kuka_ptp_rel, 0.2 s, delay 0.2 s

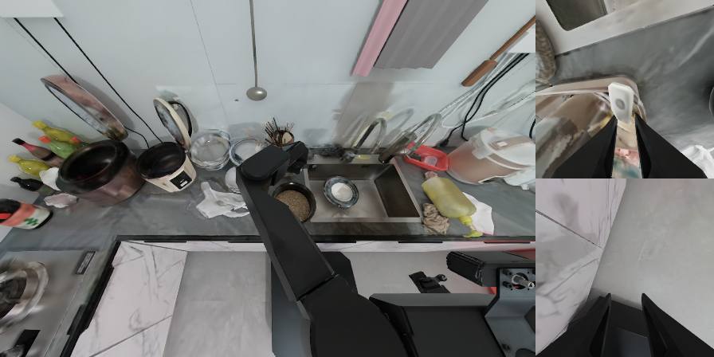R joints 14 20 -30 -33 -48 -5 15, 133 -552 -321, 12 -34 -93, -94 -34 0, 43. L joints 79 -26 -101 62 38 -53 -51, 668 199 73, 24 17 -96, -95 24 -19, 25. Torso joints 60. Base. Camera 216 314 756, 50 1 -87, 0 -100 -1

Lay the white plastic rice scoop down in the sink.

R: GRIP(43.6)
L: PTP_REL {A1 2.83, A2 -0.68, A3 0.00, A4 3.54, A5 5.18, A6 -0.39, A7 -4.58}
L: GRIP(13.8)
